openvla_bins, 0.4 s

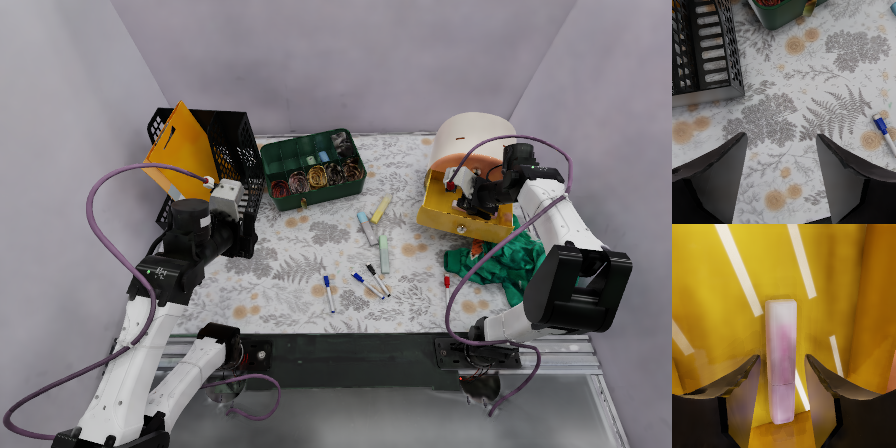R 362 -51 857, -33 7 94, 30 -94 17, 37. L -213 21 725, 22 -37 90, 97 21 -15, 57. Camera 849, -2 -52 -86

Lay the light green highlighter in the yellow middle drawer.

126 127 107 116 126 129 106 128 128 128 128 128 128 162
